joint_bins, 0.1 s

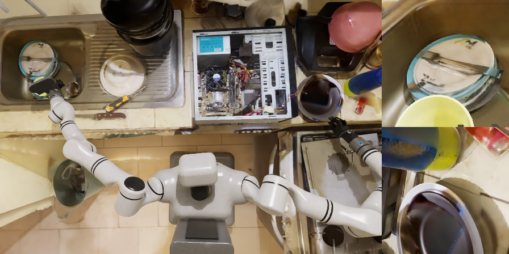R joints -33 44 -90 -61 -27 -66 182, 238 -560 48, 66 22 -72, -68 -23 -69, 22. L joints -36 -71 117 15 97 22 -165, 474 724 -49, 56 51 -65, 48 -84 -25, 36. Camera 151 -2 1083, 8 4 -100, -2 -100 -4

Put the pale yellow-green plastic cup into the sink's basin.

131 130 126 126 126 132 129 95 132 132 134 139 136 129 110 157
